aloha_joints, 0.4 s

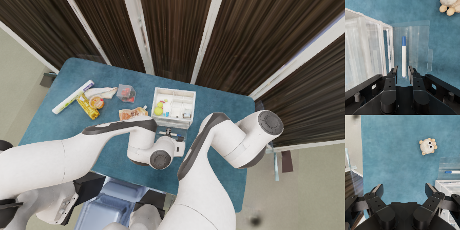R joints -17 5 -13 -120 1 125 98, 486 -527 251, 0 -1 -100, -12 99 -1, 85. L joints -39 29 -15 -109 44 142 -47, 440 -249 123, 37 4 -93, -92 -11 -37, 22. Camera 330 -305 956, 28 8 -96, 26 -97 0
[-0.673, 0.514, -0.256, -1.909, 0.766, 2.475, -0.812, 0.26, -0.297, 0.090, -0.225, -2.099, 0.019, 2.187, 1.706, 1.00]

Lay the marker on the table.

[-0.684, 0.542, -0.240, -1.892, 0.777, 2.484, -0.818, 0.26, -0.297, 0.090, -0.225, -2.099, 0.019, 2.187, 1.706, 1.00]
